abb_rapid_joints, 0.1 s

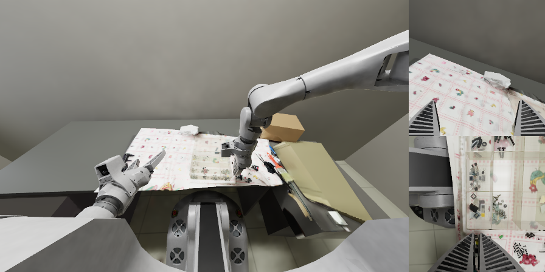R joints 37 -42 -123 -128 75 -65 12, 209 -139 57, -2 0 -100, 100 -3 -2, 5. L joints 142 -18 -9 -167 -17 31 -11, 209 261 189, 92 1 -38, 14 -94 32, 119. Base. Camera -108 26 597, 75 0 -66, 0 -100 1
T_ROB_R: MoveAbsJ [36.7,-42.0,-123.3,-128.4,74.6,-64.9,11.6], vmax, fine, tool0;
T_ROB_R: g_MoveTo 5.5;
T_ROB_L: MoveAbsJ [142.1,-18.2,-9.2,-166.7,-17.4,30.5,-11.1], vmax, fine, tool0;
T_ROB_L: g_MoveTo 119.2;
Set_base [0.0,0.0,0.0];

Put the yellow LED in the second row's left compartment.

T_ROB_R: MoveAbsJ [41.8,-41.7,-125.5,-129.3,77.0,-63.8,12.5], vmax, fine, tool0;
T_ROB_R: g_MoveTo 3.3;
